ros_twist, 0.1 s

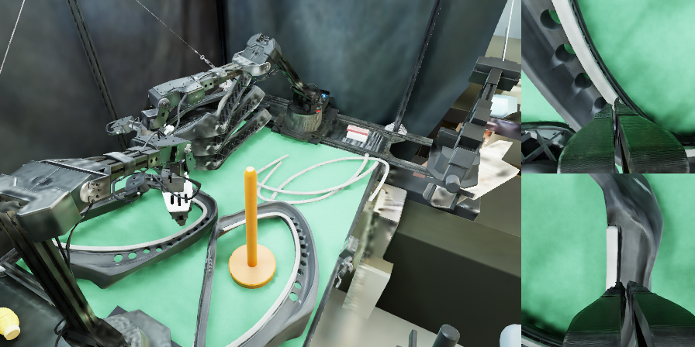R 209 67 121, 16 16 -97, 32 -94 -10, 0. L 75 159 82, 8 17 -98, 65 -75 -8, 0. Camera -335 523 723, 34 -65 -68, -89 -47 1

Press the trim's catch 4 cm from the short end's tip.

right_twist: {linear: {x: 0.005, y: 0.013, z: -0.023}, angular: {x: -0.07, y: 0.04, z: -0.11}}
right_gripper: {position: 0.000}
left_twist: {linear: {x: 0.004, y: 0.001, z: 0.003}, angular: {x: 0.00, y: 0.00, z: 0.00}}
left_gripper: {position: 0.000}
